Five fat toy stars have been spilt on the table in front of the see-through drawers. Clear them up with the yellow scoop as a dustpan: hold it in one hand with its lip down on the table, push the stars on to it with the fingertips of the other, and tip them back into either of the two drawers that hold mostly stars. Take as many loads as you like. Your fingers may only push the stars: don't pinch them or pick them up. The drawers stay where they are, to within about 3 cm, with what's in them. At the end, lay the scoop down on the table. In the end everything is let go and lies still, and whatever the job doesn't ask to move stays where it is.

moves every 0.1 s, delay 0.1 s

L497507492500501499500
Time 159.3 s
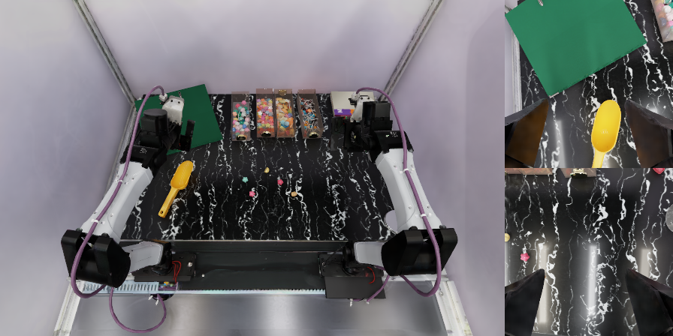C559 R570678384490572568599509505087 L432676394498551586596524488087

L495514485500503497500
L489529467500506494485
L485532456503509491485
L483537445506513488476
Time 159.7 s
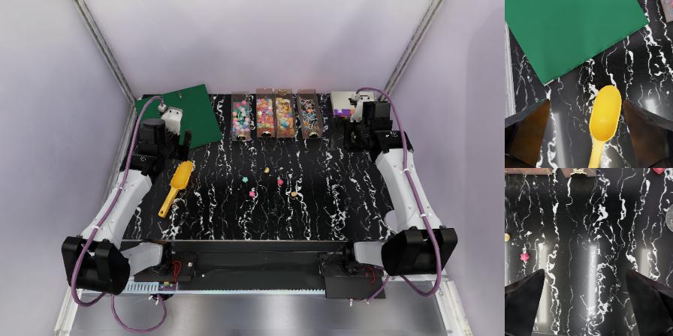C559 R570678384490572568599509505087 L429686386500556583597521486078

L486540442507517487486
L490542442507519486486
L494544444506522487495
L502538451505523488500
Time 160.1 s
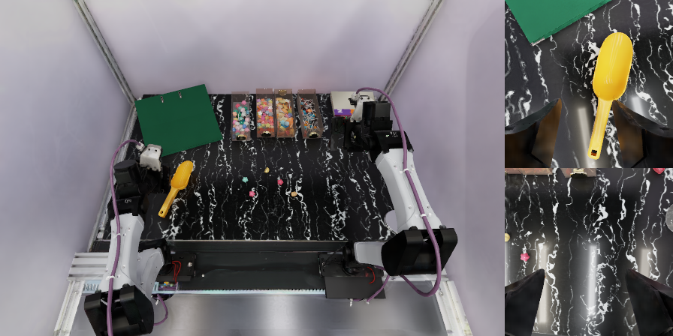C559 R570678384490572568599509505087 L418702366509554584598510484057

L509534457504525489500
L519521472503524491500
L523509484504521493500
L523500494505516495500
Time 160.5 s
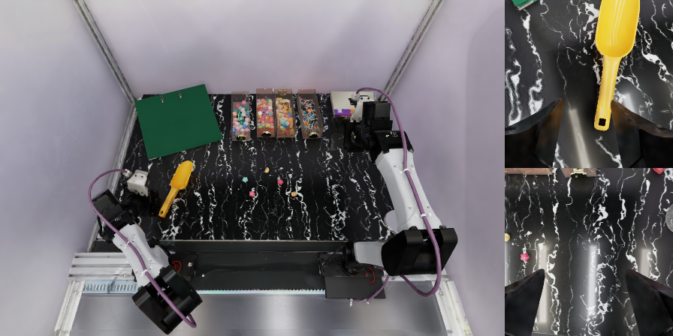C559 R570678384490572568599509505087 L413713353520552583597502475055

L519497498505512496500
L514496499504508496500
L512497499503505496500
L511498498502504496500
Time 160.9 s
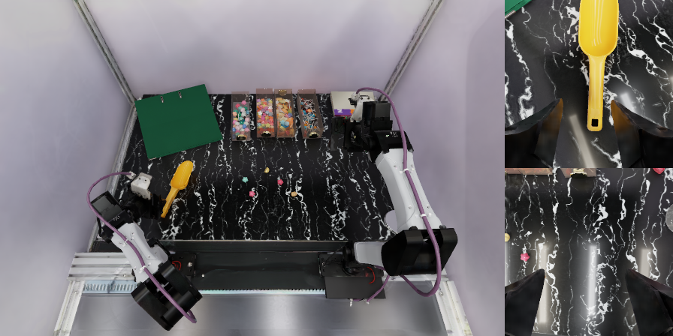C559 R570678384490572568599509505087 L416713353529550582594503465055

L509499498501503496500
L506499499501502497500
L503499499
hold
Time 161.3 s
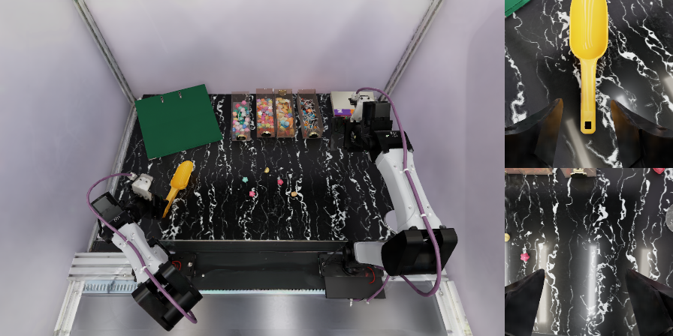C559 R570678384490572568599509505087 L418713352532548582593501463055

hold
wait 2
L499506500
L499512501
L499523501
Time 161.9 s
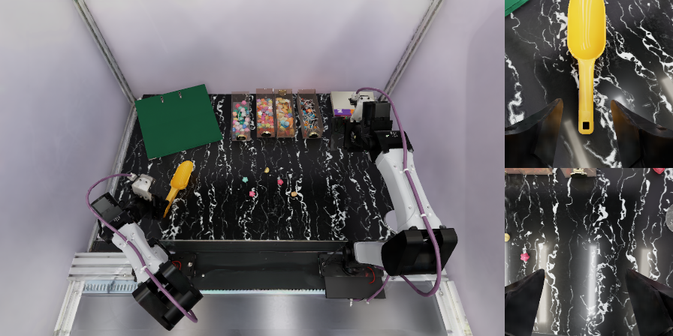C559 R570678384490572568599509505087 L419713352533548581593499463055

L496529503
L494533505502499503500
L492534507503499504500
L490527509504499506500
